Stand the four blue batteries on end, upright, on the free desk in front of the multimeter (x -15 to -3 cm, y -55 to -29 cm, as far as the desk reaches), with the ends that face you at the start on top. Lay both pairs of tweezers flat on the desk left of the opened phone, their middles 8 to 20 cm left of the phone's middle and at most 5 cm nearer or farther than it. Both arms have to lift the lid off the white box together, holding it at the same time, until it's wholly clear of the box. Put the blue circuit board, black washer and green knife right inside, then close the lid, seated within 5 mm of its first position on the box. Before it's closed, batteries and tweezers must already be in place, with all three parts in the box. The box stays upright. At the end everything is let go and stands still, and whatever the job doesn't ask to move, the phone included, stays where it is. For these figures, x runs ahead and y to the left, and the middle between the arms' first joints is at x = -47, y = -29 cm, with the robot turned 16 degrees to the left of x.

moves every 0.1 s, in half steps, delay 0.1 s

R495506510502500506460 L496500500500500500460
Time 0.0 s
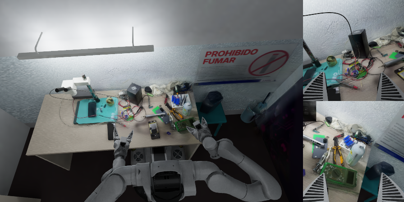C559 R566792379493566575585464539119e629756270 L437800371496537593596527493119e392737227

R491514517503498512460 L494500502500500500460
R493512516503498512460 L494500502500500500460
R493512516503500514460e485510459 L494500502500500500460e517510481
R491514519503500514460e487500455 L494500502500500498460e522512477
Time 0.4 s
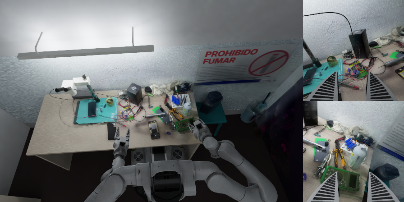C559 R565793383487562577587470539045e625762264 L436800371496537593596528493042e393737226

R485524513501500516480 L490500501500498500476
R487520517503500516500 L492500501500498500492
R489516521503500516500 L492500501
R493512514501500512500e494498476 L494498502e515508485
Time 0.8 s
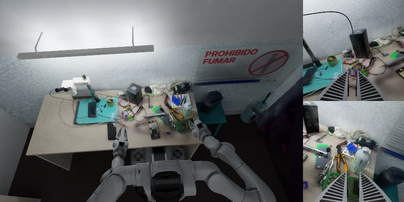C559 R562797387481560578589477539025e623763258 L435800371496537593596527493017e395739223

R493510516499500508500e504490496 L496500500e519510481
R489514517500500506500 L492500501
R486512523500500506500 L494500502
R490506529502502506500 L494500502
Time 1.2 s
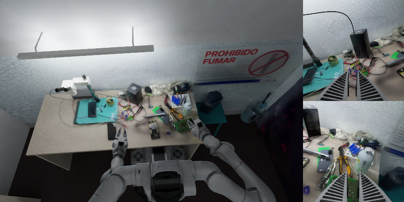C559 R560800389477559578590483539025e623763258 L434799371496537593596527494017e398740221

R488506529501502508500 L494500502
R488506527499502508500 L492502499e517508485
R490502529e517492545 L494502500e521512481
R488500531498502500500 L492502501
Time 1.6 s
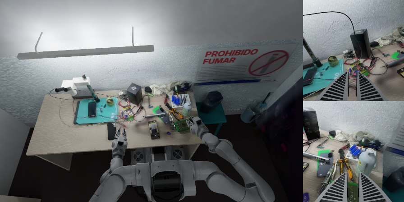C559 R558802394476558578591487538025e624764263 L434799372496537593596527493017e399740220

R484504529 L496500502
R486500533498502498500 L496500500
R486498531496504500500 L496502500
R488496533 L496502500e515508489
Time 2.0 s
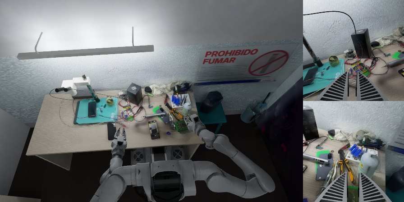C559 R555804399477561576592489537025e627761274 L433799372496537593596527494017e401741219

R490496533500502498500 Le517510487
R488500531498502498500 L496500500
R488498533498504498500
R488496533498504498500e502486560
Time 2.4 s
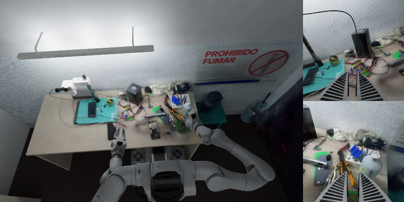C559 R552805405479563575593489535025e630756286 L432800372496537593596527494017e402743217

R490496533e500490556
R491482541502502498500 Le513510491
R492490536498504500500 Le515510489
R493490540e504464560
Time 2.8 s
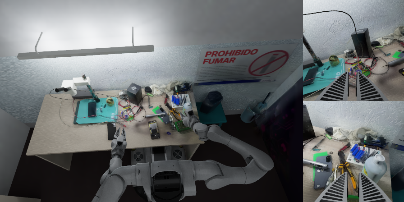C559 R548808409480566572593491534025e630752297 L432799372495537593596527494017e403743217

R493488542500504496500e488520555
R486468551
R480460557506502500500
R481474545502502502500e459570547
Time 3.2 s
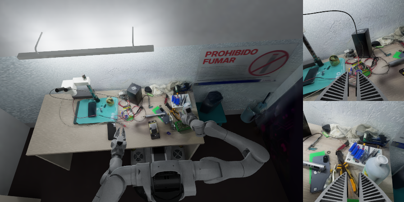C559 R548809413483568571594489533025e629754305 L432799372495537593596527494017e404744216

R482488535498504502500e459558545 Le515510491
R480500529 Le515510491
R482494533498502500500
R486498531
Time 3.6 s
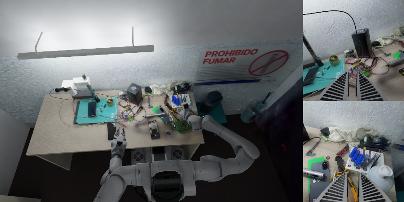C559 R544809420484569570595490531025e622763313 L432800372496537593596527494017e406745215

R482496531498502500500
R486500529496504500500e505456546
R495480544
R499472550504506500500 Le513508493
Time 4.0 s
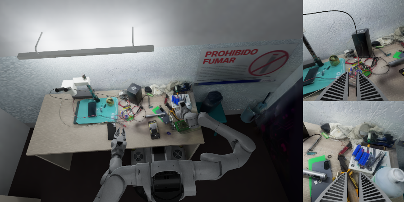C559 R541812423485572567595491531025e619762321 L432799372495537593596527494017e406745215

R489490537498504500500e497456546 Le515508493
R489484541500504500500e495454548
R491470549504506500500
R485480541500504500500
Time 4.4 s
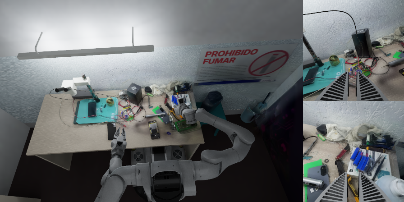C559 R539813429488574566595491528025e618755329 L432800372496537593596527494017e407746214

R485482541502504500500
R487486539504506500500
R488494535502508500500
R489484541504508500500
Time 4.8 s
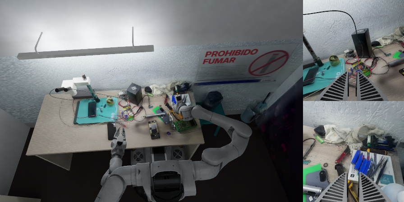C559 R536815433490575565596490526025e616750336 L432799372496537593596527494017e407746214

R487480545506506500500 Le513508493
R485490537504506500500 Le513508493
R488500525
R490492529506508500500
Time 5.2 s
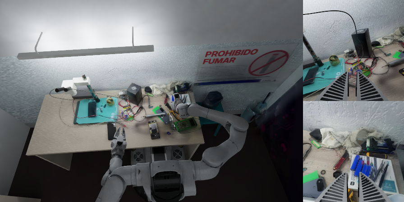C559 R534815440493574566597490522025e612744342 L432800372496537593596527494017e409747214

R494502530508512499500
R489488539514512499500
R485474549518512499500
R485484543514512499500e455430549
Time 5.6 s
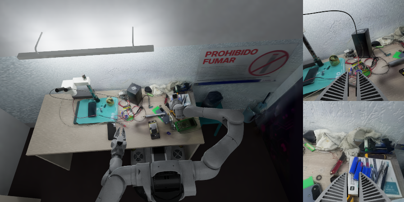C559 R534819443499572570598487514025e609736348 L432799372495537593596527494017e409747214

R486476535512508501500
R486480533514508499500
R496504528514512497500e433440546 Le512506495
R488494535518514497500 Le512508495
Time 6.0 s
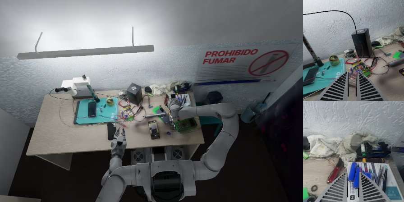C559 R534820448506567574599485505025e600726355 L432800372496537593596527494017e409747213

R477484539518510499500
R484498527514510499500
R495506520510508497500e434486524
R493504518510506497500
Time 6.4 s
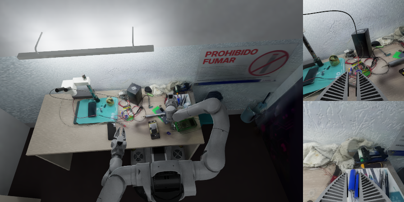C559 R533821454514559579599483495025e587720362 L432800372496537593596527494017e410748213

R491502519510506499500
R497512514506508500500
R499512510504506498500
R501512508504506498500e459498507
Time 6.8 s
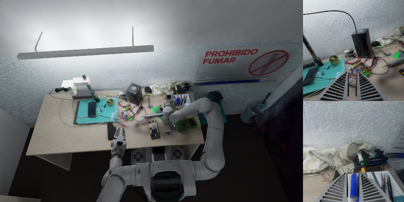C559 R532821458517554582598483490025e578721365 L432800372496537593596527494017e411748213

R502508506504504498500e459494507
R491502507 Le510506495
R495502508 Le512506495
R504506506
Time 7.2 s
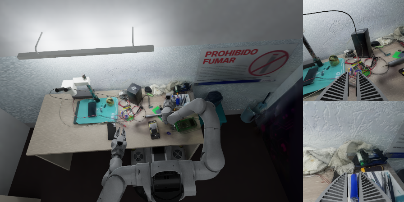C559 R532823459520552583598482488025e572720366 L432800372496537593596527494017e411748212

R504510502e470486504
R504510502e462480503
R489494509
R493496508
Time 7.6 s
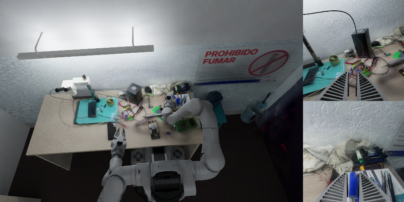C559 R533825459520553582598482488025e568719366 L432800372496537593596527494017e412749212

R502502506
R504506504e472490502
R504508502e466488502
R489494507
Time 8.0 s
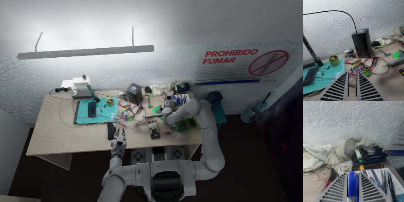C559 R533827459520553582598482487025e566718366 L432800372496537593596527494017e412749212

R495496508
R504502506
R504506504502502500500e486502501 Le510506497
R504508500e486504501 Le510506495
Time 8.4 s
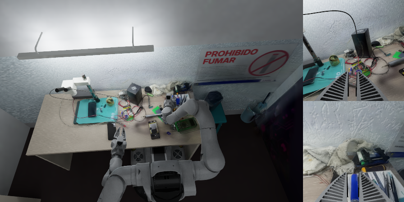C559 R533826460520552583598482487025e564717366 L432800372496537593596527494017e412749212

R496504502
hold
hold
hold
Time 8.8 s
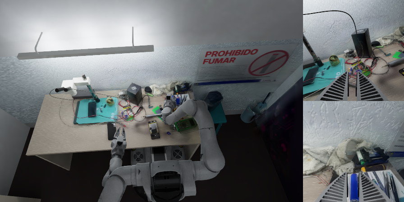C559 R533827461520552583598482487025e562718366 L432800372496537593596527494017e413749212

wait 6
R500512496
R501522492
R499520492
R498516496
R498516500
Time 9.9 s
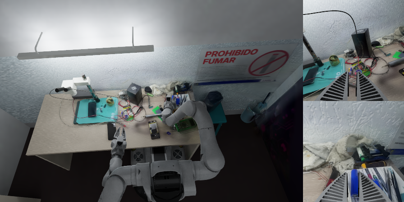C559 R533831460521552583598483487025e562720366 L432800372496537593596527494017e413749212

R498512500
R496506500
R496502502
hold
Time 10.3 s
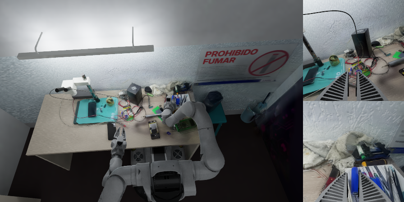C559 R533832460521552583598483486025e561722366 L432800372496537593596527494017e413749212

R492500501
R486500501
R482500503
R478500500
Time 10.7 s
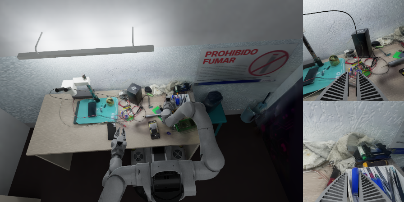C559 R532832460520551583598483487025e561722366 L432800372496537593596527494017e413749212

R486502497
R494504496
R508504495
R517504493
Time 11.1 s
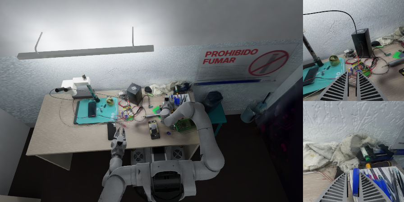C559 R530832461520551583598483487025e560723366 L432800372496537593596527494017e413749212

R514504495
R506502500
R500502502
R500504502
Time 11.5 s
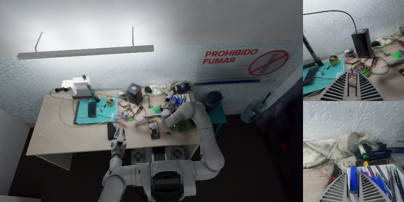C559 R532833459521552583598482487025e561723366 L432800372496537593596527494017e413749212

R498506502
R498504502500500500494
R498502500500500500494
R498500500500500500489
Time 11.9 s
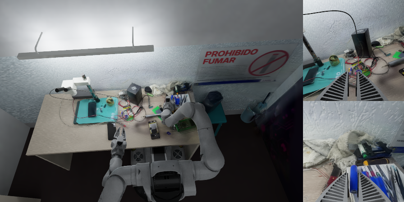C559 R532834460521552583598483486020e561724366 L432800372496537593596527494017e413749212

R498500500500500500490
R498500500500500500491
R498500500500500500492
R498500500500500500495
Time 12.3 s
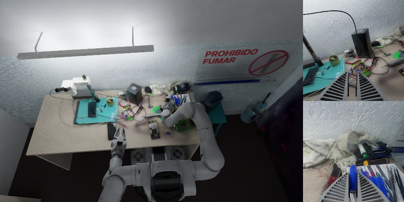C559 R532834460521552583598483486016e561724366 L432800372496537593596527494017e413749212

R498500500500500500504
R498484498
R496470496
R496458498
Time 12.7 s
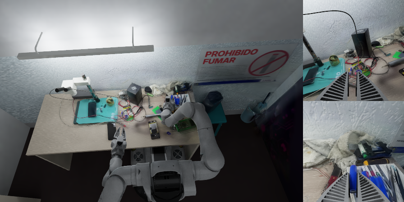C559 R531832459521552583598482487016e561722366 L432800372496537593596527494017e413749212

R498456498
R500472500
R504488500
R504498498
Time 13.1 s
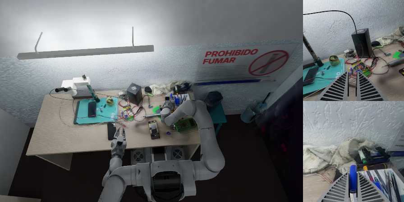C559 R530827459520552583598483487016e561718366 L432800372496537593596527494017e413749212

R504498498
R504498500
R504498500
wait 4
R507486480494494498500
R517474463490490493500
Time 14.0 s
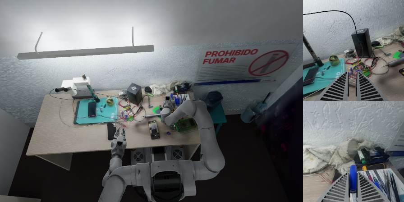C559 R531826458520553583598482487016e562715366 L432800372496537593596527494017e413749212

R526448442485484489500
R533432422479480485500
R538420416477478484500
R540418419477476484500
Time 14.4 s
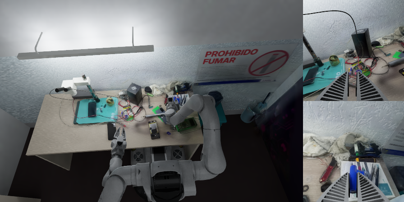C559 R538817441516564576596472503016e569693360 L432800372496537593596527494017e413749212

R540418419477478484500
R538418418477478484500
R540420417477478484500
R542420417479478485500e565412398
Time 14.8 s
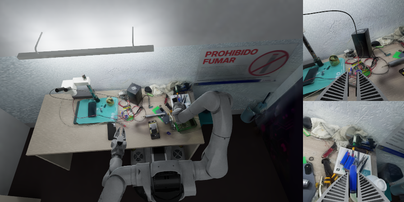C559 R546803423513575565590464524016e579669345 L432800372496537593596527494017e413749212

R540420415479478485500e569430395
R538426414477480486500
R528452442481484489500
R518476469489488491500
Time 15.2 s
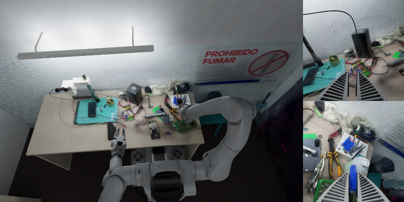C559 R552792407512583555582460541016e588657329 L432800372496537593596527494017e413749212

R515490479491490491500e525504490
R516494477489490491500e528510496
R509496481490492493500
R507506482488492493500
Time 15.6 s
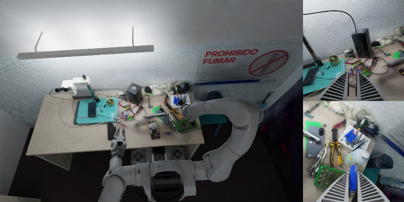C559 R555790401514586549576459550016e591656325 L432800372496537593596527494017e413749212

R505514484487488491500
R509518483487488489500e504516522
R509520481487488491500e508520525
R509524483487490491500
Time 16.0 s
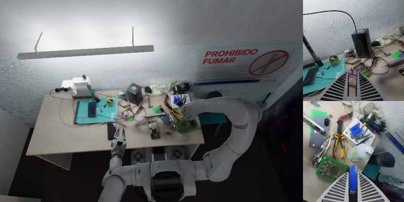C559 R557792397516589542570459559016e591657327 L432800372496537593596527494017e413749212

R505526484485490491500
R507528486485488491500e494520534
R509528485485488491500e498524534
R505522488490494495500
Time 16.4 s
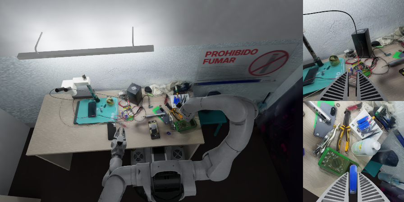C559 R559797393519592534561462569016e589660332 L432800372496537593596527494017e413749212

R503522488490494493500
R505524488489490491500
R507528484485488489500e488524533
R507528482485490491500e490526533
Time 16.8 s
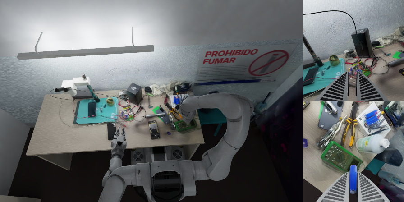C559 R559800391522593529556463574016e588663336 L432800372496537593596527494017e413749212

R507522488490494495500
R507522488490494493500
R505524486487490491500
R507528484485488489500
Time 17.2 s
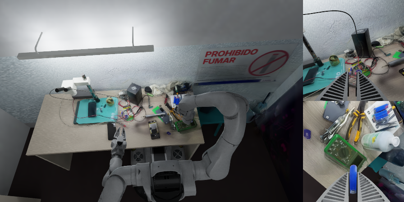C559 R560805388526594522549467581016e585666341 L432800372496537593596527494017e413749212

R509528483485490491500
R507520488490494493500
R505520488490492493500
R505524486489490491500
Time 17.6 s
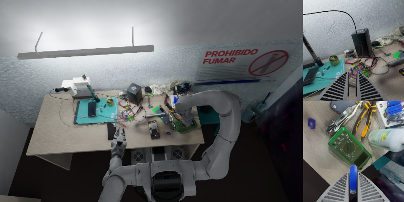C559 R562808386530594517544471585016e582669345 L432800372496537593596527494017e413749212

R507530482485490491500
R507530482485490491500e484538533
R507520488490492493500e492528524
R507522486488492493500
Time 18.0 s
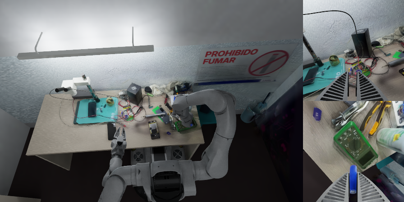C559 R563813383535593511535476590016e578675350 L432800372496537593596527494017e413749212

R507524486487492491500
R507528482485490489500
R507528482487488489500
R505522486490492493500
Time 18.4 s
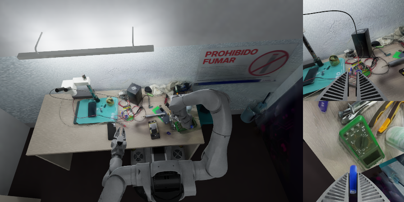C559 R564817380539592506529482594016e574679354 L432800372496537593596527494017e413749212

R505522486488494493500
R507524486486492493500e465518514
R507528482487490491500e457518513
R507528484487488489500
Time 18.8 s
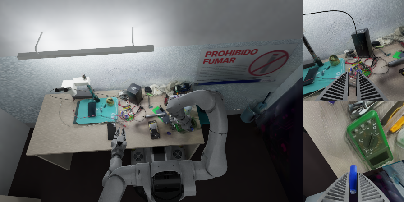C559 R565821377544590501523488597016e570683357 L432800372496537593596527494017e413749212

R505522488490492493500
R505520486490494493500
R505524488488492493500e463516508
R505530486487490491500e455520509
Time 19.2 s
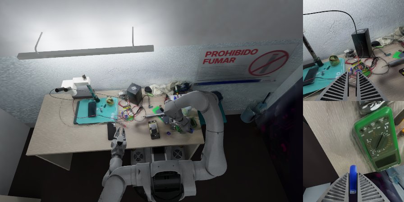C559 R566825375548588497517494598016e564687359 L432800372496537593596527494017e413749212

R505528490490492493500
R503530492494496496500
R504530494496498498500
R502524498
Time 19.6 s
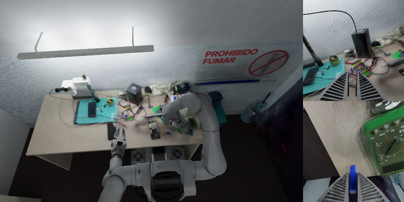C559 R567830372552585494513499599016e558691361 L432800372496537593596527494017e413749212

R502524502e482510503
R502526504e482510503
R498522498
R498516498
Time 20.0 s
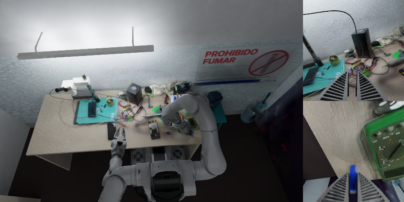C559 R567833373552585494512500599016e556693361 L432800372496537593596527494017e413749212

R500514500
R500510500500498500515
R500508500500500500515
R500506500498500500511
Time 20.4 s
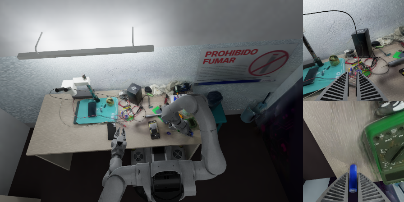C559 R567835373553585494512500599027e555695362 L432800372496537593596527494017e413749212

R500504500
hold
R502504500
hold
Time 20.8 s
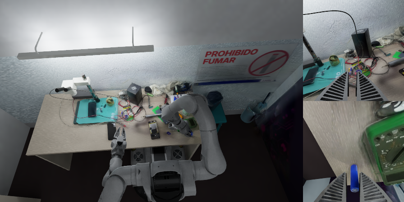C559 R567835372553585493512500599029e555695362 L432800372496537593596527494017e413749212

R494488502
R490472503
R486462505
R488458503
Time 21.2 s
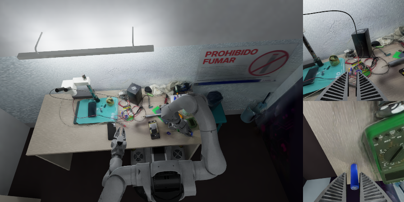C559 R566833373552585493512501599029e555693361 L432800372496537593596527494017e413749212

R492472501
R498488500
R500496498
R500496498
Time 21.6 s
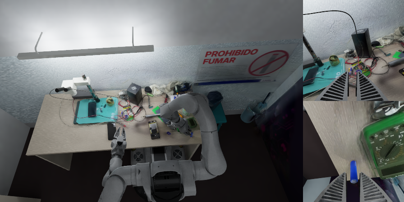C559 R565829373552585493512500599029e555690360 L432800372496537593596527494017e413749212

R500496498
R500496498
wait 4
R493486520506504504496
R485474539512510507500
R473454568519518513500
